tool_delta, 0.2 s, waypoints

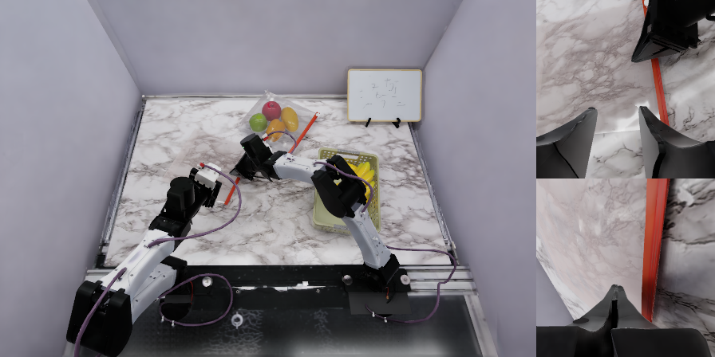R -116 934 551, -54 72 44, 66 69 -31, 0. L -178 837 446, 33 38 86, 88 21 -43, 41. Camera 951, 1 87 49, 100 -1 0

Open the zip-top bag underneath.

R500509500495500500500 L504500501500502501499
